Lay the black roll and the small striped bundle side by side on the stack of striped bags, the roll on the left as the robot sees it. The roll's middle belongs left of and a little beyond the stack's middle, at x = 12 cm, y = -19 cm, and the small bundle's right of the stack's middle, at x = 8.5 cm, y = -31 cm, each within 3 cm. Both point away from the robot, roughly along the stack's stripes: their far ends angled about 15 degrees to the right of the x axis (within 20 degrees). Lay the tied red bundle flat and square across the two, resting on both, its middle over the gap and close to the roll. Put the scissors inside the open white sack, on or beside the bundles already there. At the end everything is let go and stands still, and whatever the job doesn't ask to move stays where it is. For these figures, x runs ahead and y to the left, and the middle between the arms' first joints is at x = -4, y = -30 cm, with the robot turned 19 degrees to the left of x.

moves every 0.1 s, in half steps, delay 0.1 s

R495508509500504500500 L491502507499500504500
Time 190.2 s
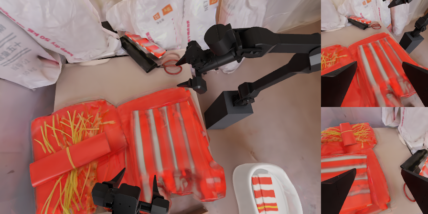C569 R517628328423563499500501600086 L487628246509562578599504485087

R490516517500506498500 L484502512499502510500
R477534537497516496500 L459506528497504521500
R465546555495522495500 L441508538496504529500
R454566577495530491500 L420514547491506538500
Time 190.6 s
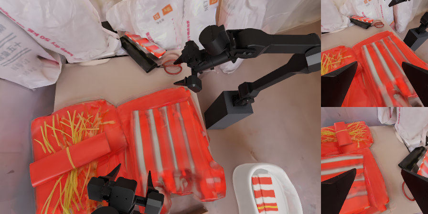C569 R514632333424565505507502600086 L481630250504564576598513484086

R448576590495536491500 L412518548489508540500
R442582595495540491500 L401522544487510538500
R442582597493540491500 L396522540485510536500
R442580597493540491500 L393526533483510537500
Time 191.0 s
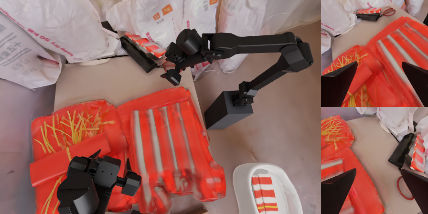C569 R503648351431570520532504595086 L460634258491570571590536477086

R440582597494538489500 L391526527482512535500
R440582597494538489500 L388532519482514531500
R442580597495540491500 L383532516482514529500
R446574590495538493500 L380536506479514527500
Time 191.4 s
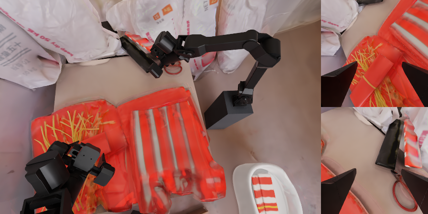C569 R491665370445576534557504582086 L437640263481575563578551464086

R449570586495536493500 L379536500477514527500
R457558570495528495500 L380540490477516523500
R465546557495524495500 L379542482479516521500
R477530537497516496500 L375546473478518519500
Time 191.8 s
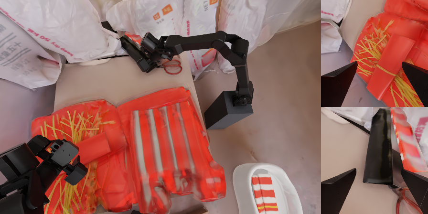C569 R482678386458580543574503567086 L411647262474580554564556448086

R485518524500510498500 L376548466476518517500
R493508511 L379550458476520515500
R498502502 L380552450478518513500
L392552444479518509500
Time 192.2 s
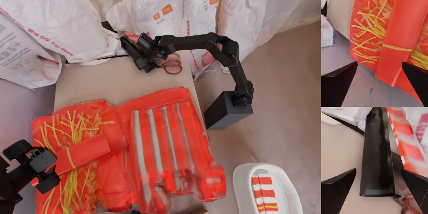C569 R479682390462581545578502563086 L386657254472585544551553432086

L404546444481518509500
L427538451487514506500
L442530459490512503500
L462518473494508503500
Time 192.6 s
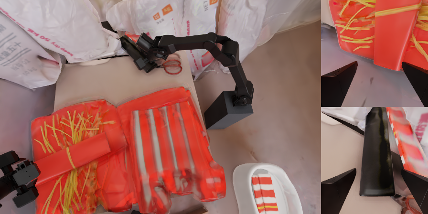C569 R479682390462581545578502563086 L367666243472588538541546421086

L477510483496506503500
L493504495
L498502500
hold
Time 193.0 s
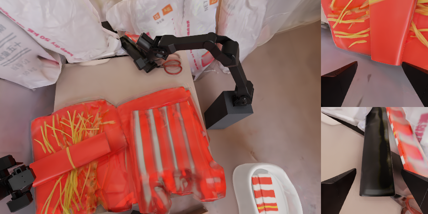C569 R479682390462581545578502562086 L363668240473589536538545419086

hold
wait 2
R491506509
R484512516
R468524533
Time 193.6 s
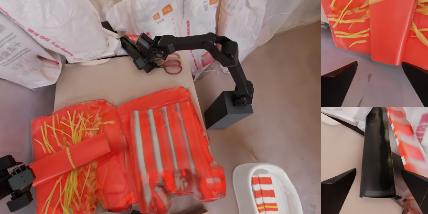C569 R478683391462581545578502562086 L363668240473589537537545419086

R454532547
R454536547
R459532542
R470528530
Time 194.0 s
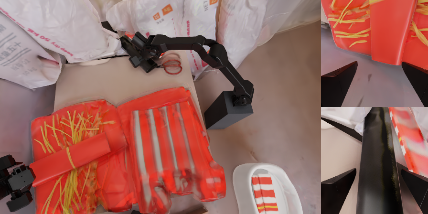C569 R470690399462581545578502562086 L363668240473589537537545419086

R479528521
R486524514
R489522510
R493510505500498500460
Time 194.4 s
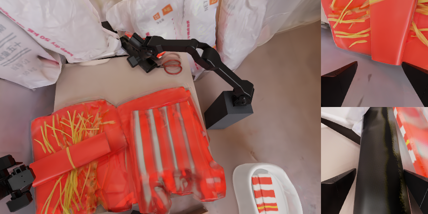C569 R466695403462581545578502562086 L363668240473589537537545419086

R498504502500498500460
R500500500500500500460
R500502500500500500460
R500500500500500502460
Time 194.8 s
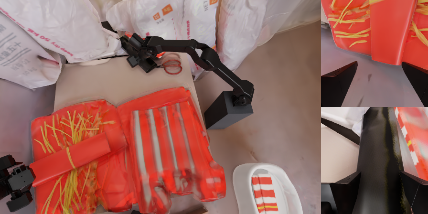C569 R466696404461581545578503563057 L363668240473589537537545419086

R500500500500500500460
hold
hold
hold
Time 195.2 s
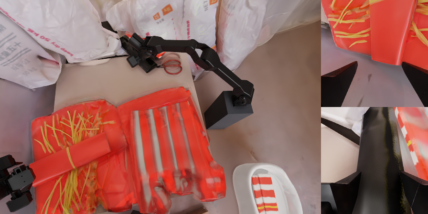C569 R466696404461581545578502563057 L363668240473589537537545419086

hold
R507492493
R512488484
R526478468
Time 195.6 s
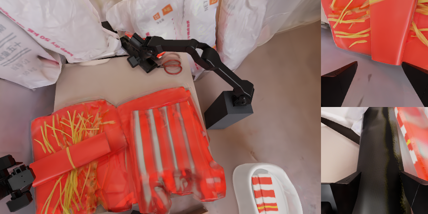C569 R467696403462581545578502563057 L363668240473589537537545419086

R535468459
R552462438
R566460422
R572460405498498500490
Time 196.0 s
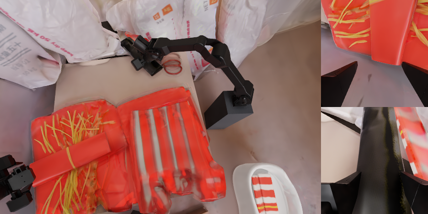C569 R476690393462581545578502563057 L363668240473589537537545419086

R569458396498494500490
R560454391496488499490
R555454386493484495490
R551452384491482495490
